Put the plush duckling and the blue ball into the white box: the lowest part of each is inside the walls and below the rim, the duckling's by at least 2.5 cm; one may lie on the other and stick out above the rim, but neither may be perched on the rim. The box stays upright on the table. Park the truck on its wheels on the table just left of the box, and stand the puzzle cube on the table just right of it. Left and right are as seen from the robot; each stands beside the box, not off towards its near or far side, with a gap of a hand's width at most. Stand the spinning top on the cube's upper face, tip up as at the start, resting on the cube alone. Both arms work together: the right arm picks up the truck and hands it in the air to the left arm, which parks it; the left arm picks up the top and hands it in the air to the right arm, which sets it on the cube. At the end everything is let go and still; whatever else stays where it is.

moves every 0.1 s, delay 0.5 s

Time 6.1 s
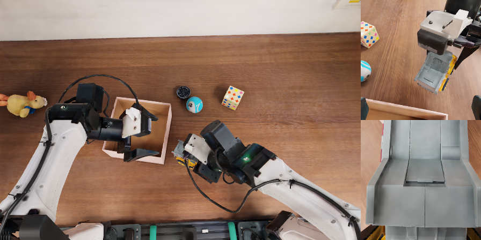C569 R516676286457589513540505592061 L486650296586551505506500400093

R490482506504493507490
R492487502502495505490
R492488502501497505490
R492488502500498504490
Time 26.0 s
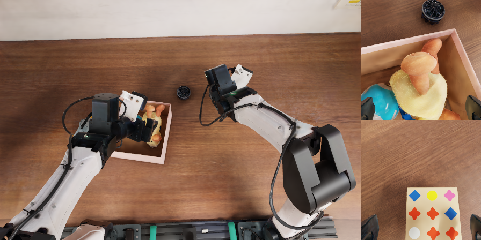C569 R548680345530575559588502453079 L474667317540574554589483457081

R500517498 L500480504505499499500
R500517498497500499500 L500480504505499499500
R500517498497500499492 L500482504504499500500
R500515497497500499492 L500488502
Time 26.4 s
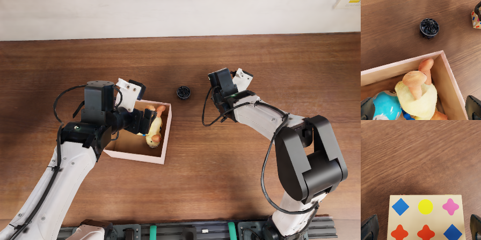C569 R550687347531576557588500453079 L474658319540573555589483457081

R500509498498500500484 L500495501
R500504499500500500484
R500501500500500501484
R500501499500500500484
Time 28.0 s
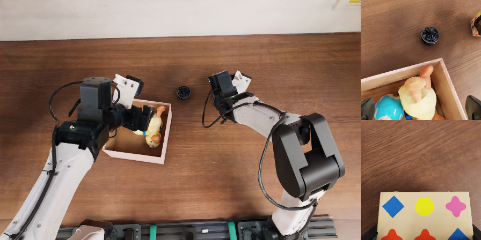C569 R550689345529578556590499456055 L474653320539571558589485458081

R440485453503477502490
R441486456504478502490
R454503465503482501490
R466518474501487500490
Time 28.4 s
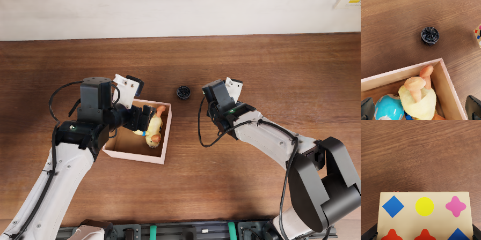C569 R538683333515578560597498477055 L474653320539571558589485458081

R483519486502493500490
R491518493502496501490
R497508497
R497501499
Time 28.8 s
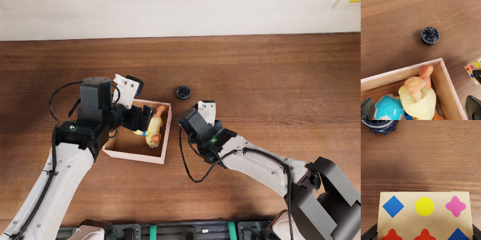C569 R519684316499579561600497504055 L474653320539571558589485458081

R498500498
R498500497
R498500497
R498500497
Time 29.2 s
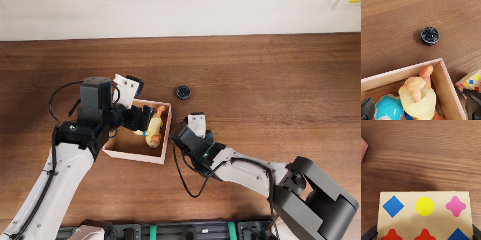C569 R513691311494578562599499512055 L474653320539571558589485458081

R498500497
R498500497
R498500497
R498500498
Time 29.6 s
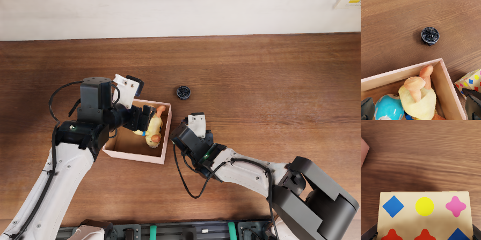C569 R513691312493577563599499512055 L474653320539571558589485458081

R498500498499500500530
R498500498499500500530
R499499500500500500517
R500498502
R500498502
R500498502
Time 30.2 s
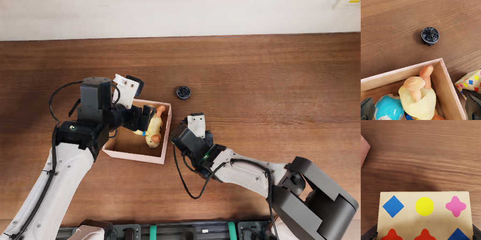C569 R513691311493577563599499513061 L474653320539571558589485458081

R500498502
R500498502
R500498502
R500498502
R500498502
R500498502
R500498502
R500498502
R500498502
R497482503502494503500 L499500501500499500500
R494465503504487505500 L497500502500498500500
R492449497505472507500 L503510510498491502500
R494443491504461507500 L510519518496485504500
R503455476503452506500 L526518530498473505494
R506466463502445507500 L535515536501464507494
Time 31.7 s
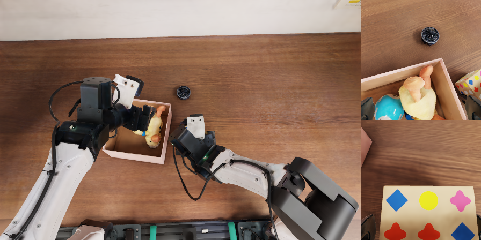C569 R513691310493578563599498514084 L474653320539571558589485458081

R518484453502441509500 L540513540505457508495
R523493450503439514500 L538517542507453508500
R531494466507441519500 L533531540508452508500
R533487484513442527500 L529540536509453508500
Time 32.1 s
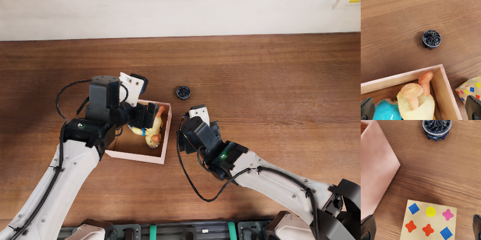C569 R512675312473572563594505534084 L478654323535572560592486463080

R530482504523450530500 L516548525508458508500
R527474522535457534500 L507548517509463506500
R522475524540470529500 L498535510508473504500
R518480522541480524500 L496523507508481503500
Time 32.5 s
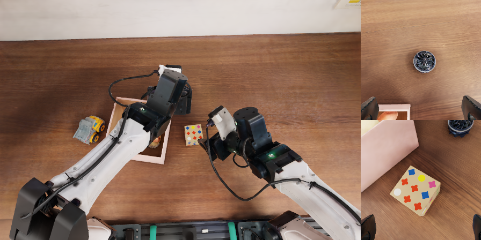C569 R526670304444571543570513570084 L499659334510573568599494492075

R508482514534488517500 L495511504506488502500
R500481508525492511500 L495506502504493503500
R497482505516496508500 L495508499502496503500
R498486505510498507500 L496510498501497504500
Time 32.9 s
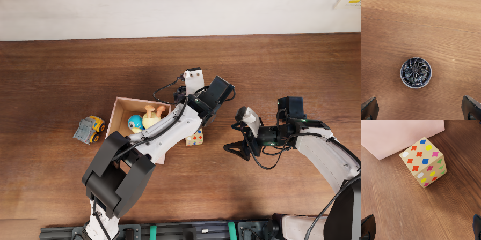C569 R540673304419556515536527590084 L509675342479570568596502527075

R499489504507500507500 L496510498500498504500
R499489504506500506500 L497510498500498504500
R499491503504500505500 L497510498500499504500
R499494502502500504500 L498507498500499503500
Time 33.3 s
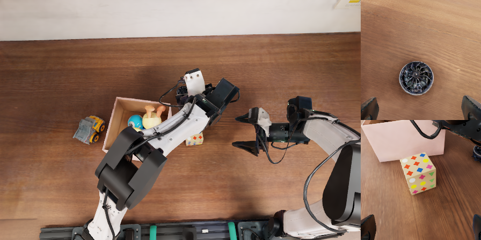C569 R544672307410541516521507598084 L508676344473567569593499537075

R500496502 L498504499
R501499502 L499502499
L499502499
L499502499
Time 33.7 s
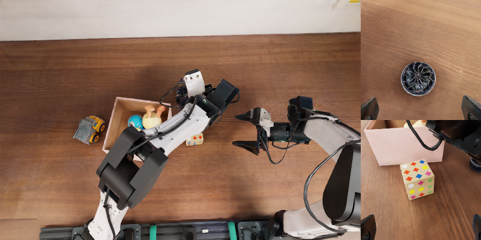C569 R544670308409537517519503598084 L508678344470566569592501539075

L499502499
L500502499
L500502499
L500502499
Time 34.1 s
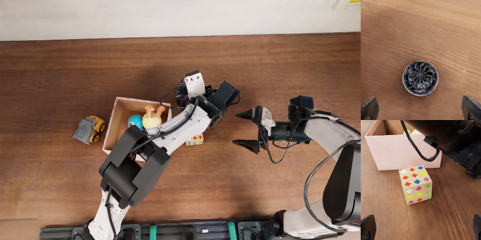C569 R543668309408534518519501598084 L508678343469565569592502540075

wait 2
L497510508
L495518516501500499500
L492529522
L487535522
L486532515496501502500
L490526507495502503500
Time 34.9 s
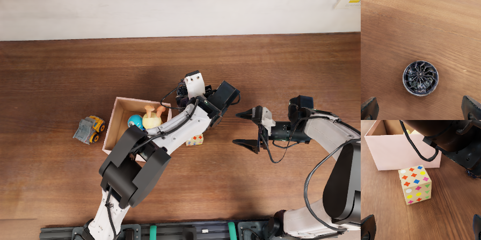C569 R544668309408534518519501598084 L508679343469565569592502540075

L496513503496502501500
L499505502498502499500
L499501503
L499501503
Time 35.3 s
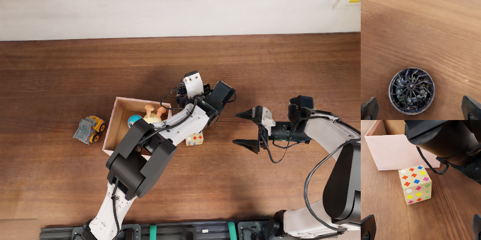C569 R544668309408534518519501598084 L507687349469563571591500541075

L499501503
L499501503
L498501502
L498500501
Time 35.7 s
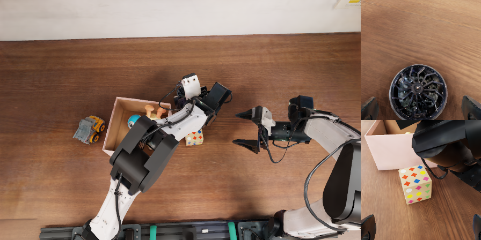C569 R544669309408534518519501598084 L505692350467564569591503540075

L499500500499501500495
L500499500500500500495
L500498500500500500492
L500498500500500500492
L500498500500500500492
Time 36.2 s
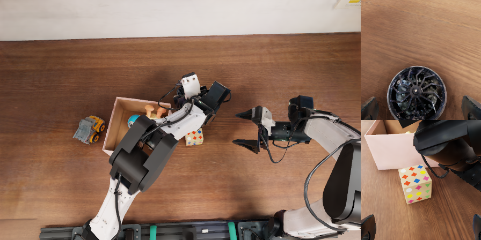C569 R544669309408534518519501598084 L505692350469565569592502540075

L500498500500500500492
L500498500501500500492
L500498500500500500492
L500498500500500500492
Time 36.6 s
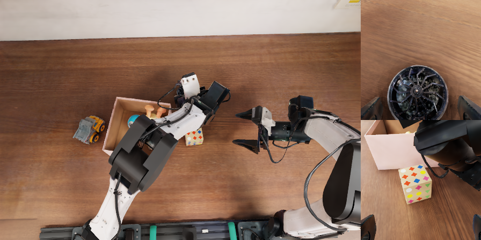C569 R544669309408534518519501598084 L505692350469566569592503539066

L500498501501500500492
L500498501501500500492
L500498501500500500495
L500498501500500500495
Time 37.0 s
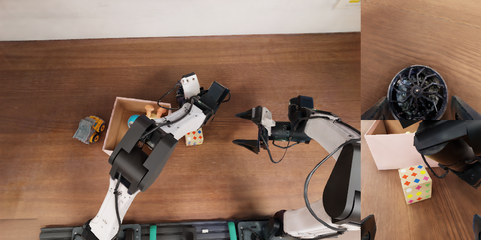C569 R544669309408534518519501598084 L505692350469566569592503539054

L500498501501500500506
L500498501
R499496499501500497496 L505484497502509499500
R499493499501500494500 L509470493502518498500
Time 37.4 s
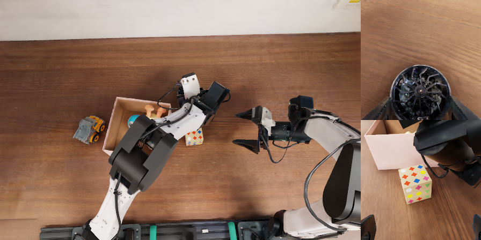C569 R544669309408534518519501598084 L505693350469566569592503539049

R498495499500500493490 L516457482500534500500
R498496500499500492492 L525447477501547500500
R498497500499500494500 L529444471500555502500
R497497499500500496500 L532449466498560504500
R497495499 L533453463498562504500
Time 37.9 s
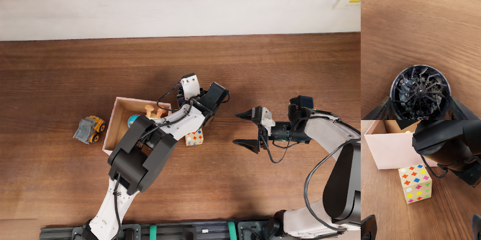C569 R544669309408535518520501598081 L505692350472565571594502535049

R496494499 L534454460498564502500
R496494499 L536454461501564500500
R496494498502498499500 L540451464504565497500
R496495498 L542471463503565495500
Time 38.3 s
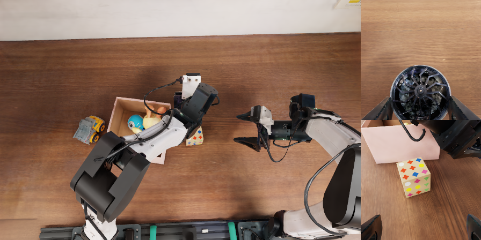C569 R545669309411541518521503598073 L509676343504565576600500495049

R498497500 L542488462502565493500
R499498500 L538506457502564493500
L536519455502562492500
L534520457503556491500
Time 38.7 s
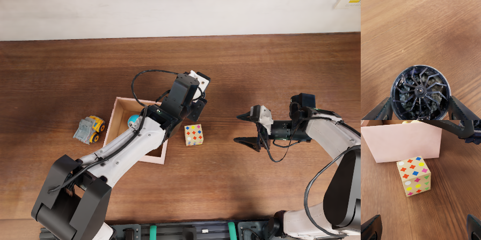C569 R544669309411542518521503598073 L514665333541570558581502441049

L533514463504551489500
L528502478506537489500
L523495489506525489500
L518490494505515491500
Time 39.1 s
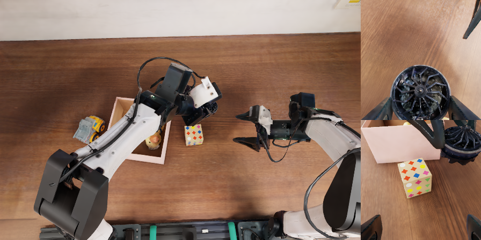C569 R544668309411542518520502598073 L522666322566572521534497406049

L514491496502510492500
L512494495499507494500
L511496495498505495500
L511496496498504495500
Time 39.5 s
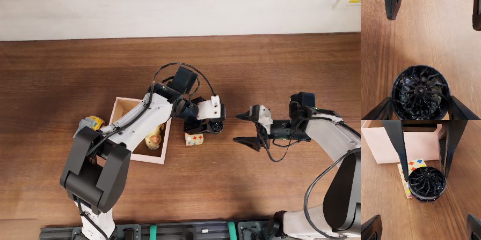C569 R544668309411542518520502598073 L527674313570571490491495400049

L509497496498503496500
L506497497499502497500
L503498498
hold
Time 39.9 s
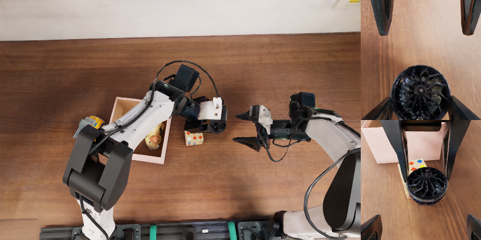C569 R544668309411542517520502598073 L529672312572569488483500401049

hold
hold
hold
R492507499498501500500
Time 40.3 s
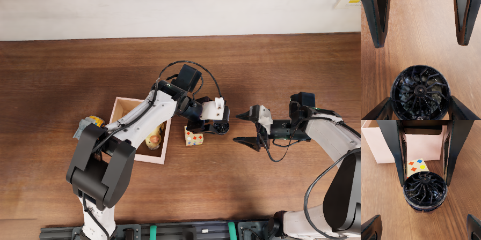C569 R544668309411542518520502598073 L531671311574566485480499402049

R484514497496503501500
R479513499495503501500
R478510499491503501500
R483506499492502501500
R488507496492502501500
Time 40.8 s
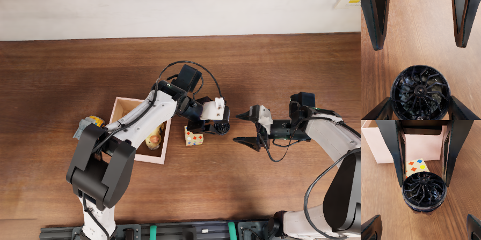C569 R544668309411542518520501598073 L531671311574565484480499402049

R495508494493502501500
R498508493493502500500
R500508493494502500500
R500508493495502500500
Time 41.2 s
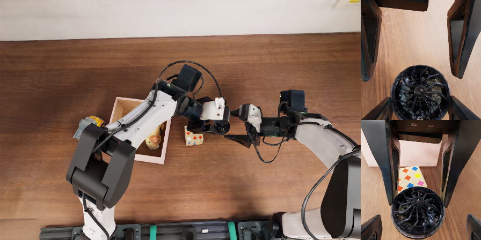C569 R537669312411542519519495598073 L532671311574565484480500402049

R500508493496501500500
R500508493496501500500
R500506495497501500495
R500504497498501500495
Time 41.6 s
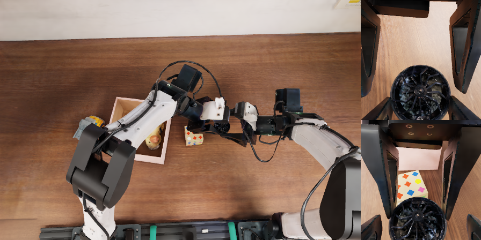C569 R535669312411542518519498598073 L532671311574565484480500402049

R500502499499500500492
R500501500500500500492
R500500500501500500492
R500500500501500500492
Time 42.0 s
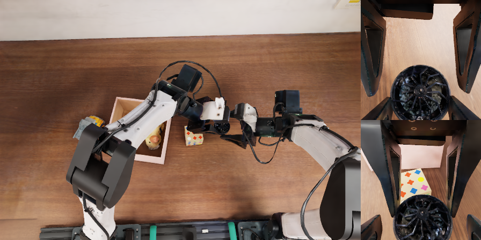C569 R535670311411543518520501598072 L532671311574565484480500402049

R500500500500500500492
R500500500500500500492
R500500500500500501492
R499499499500499501492
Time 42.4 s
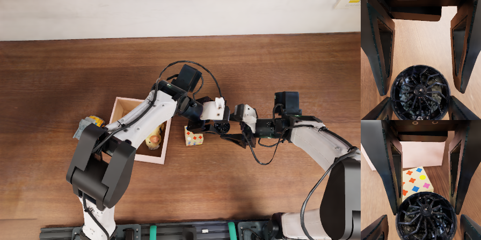C569 R535671311411543518521502598060 L532671311574565484480500402049

R499499499500499501495
R499499499500499501495 L499500500499500501526
R499499499499500501506 L499501499499501501526
R503499502500501501500 L487487500502501499514
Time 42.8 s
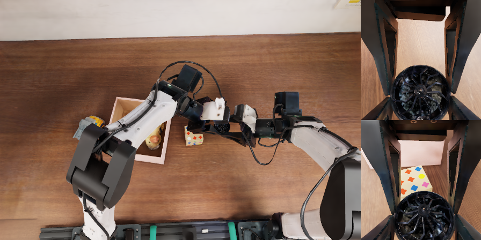C569 R535671311412543518521501598051 L532671311574565484480500402049

R506499504500503501500 L475472502505501498500
R499499497500506501500 L453471503504502498500
R490499490501509501500 L435473505502503498500
R489500483497508500500 L432478508503503497500
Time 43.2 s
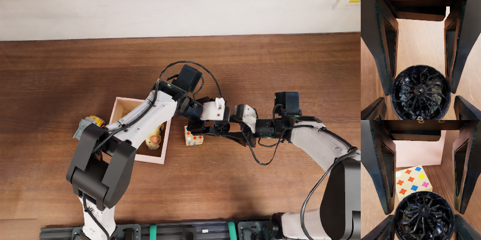C569 R535671311412543518521501598050 L532671311574565484480499402068

R489503481492506500500 L440479512506504495500
R496506490493505499500 L460476514510504493500
R500505498495505498500 L476477515512503493500
R502503503498504498500 L491482510509503494500
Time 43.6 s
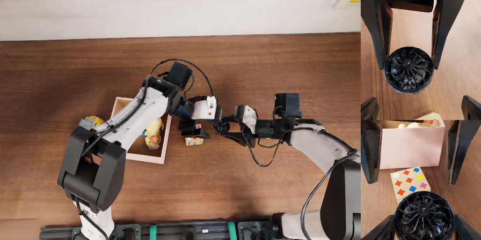C569 R534671310412542522523497597050 L521668310572567482481494402075

R503502504500503498500 L498484504506503495500
R502502503 L501485503505502495500
R502502503 L500487503503501496500
R502501502 L500487503503500496500
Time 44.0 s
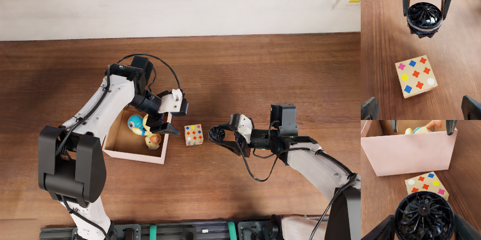C569 R531671304412541523526501596050 L501665312571568482482492402075

L500487503503500496500
L500489503502500497500
L501490502502500498500
L501493501
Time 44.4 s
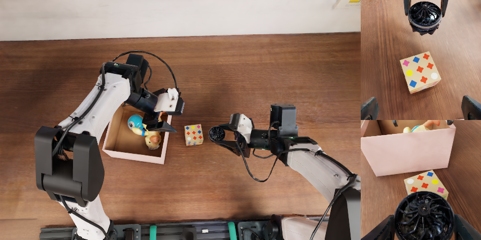C569 R531671305413542525528502596050 L499664313572567483479497402075

L500497500
hold
hold
hold
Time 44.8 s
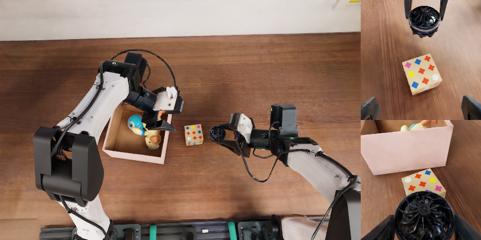C569 R531671305413543526529502596050 L499662314573566483479498402075

R494508505497501500500
R487516510495503500500
R474518512494503500500
R466519510492504500500
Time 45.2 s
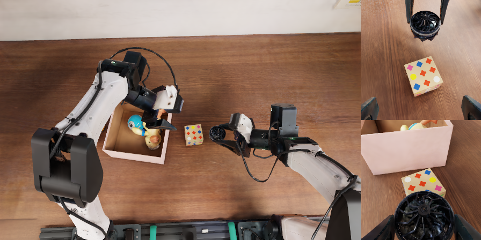C569 R531671305413543526529502596050 L500661314574565484479500402075

R463516507492503499500
R465517505491502499500
R479521503492502498500
R491521503493503498500
R498514505496503499500
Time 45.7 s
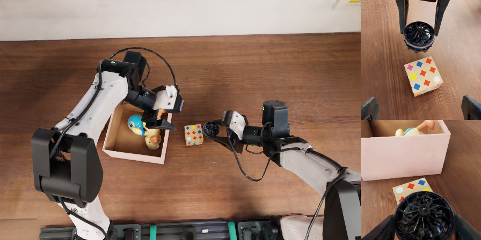C569 R525672309413541528528496596050 L500661314574565484479500402075

R499509504497502499500
R500508502497501499500
R500508501
R500508501
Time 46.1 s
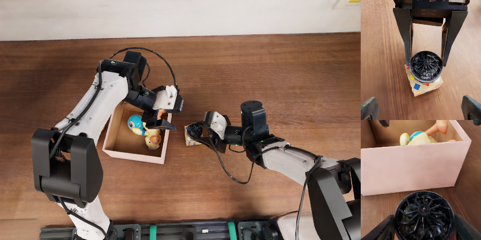C569 R514676309413542525527499596050 L500661314574565484479500402075

R500508501
R500508501498501499526
R500506501498501499526
R499503501499500499513
